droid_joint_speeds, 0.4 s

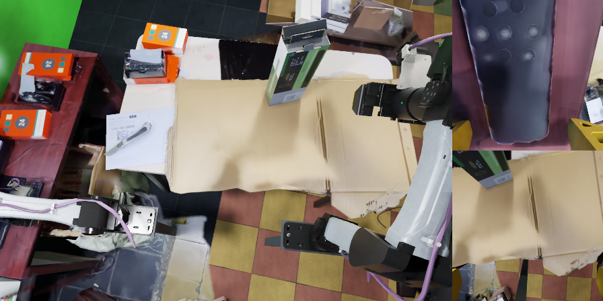R joints -13 78 97 -84 -6 -11, 274 -327 500, 44 1 -90, -2 -100 -2, 93. L joints 92 156 86 -21 0 95, -13 680 -20, 0 -1 -100, -6 -100 1, 64. Camera -43 -13 1088, 29 2 -96, 10 -100 1

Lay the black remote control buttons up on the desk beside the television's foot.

[0.00, 0.00, 0.00, 0.00, 0.00, 0.00, 0.00, 0.00, -0.43, -0.09, -0.33, 0.00, 0.00, 0.31]
